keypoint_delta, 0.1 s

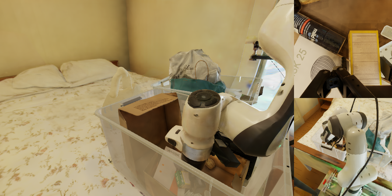R 144 473 343, 4 99 13, 9 13 -99, 59. Camera 449, -1 41 91, 100 2 0

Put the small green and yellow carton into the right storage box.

R502498501500500495499499504
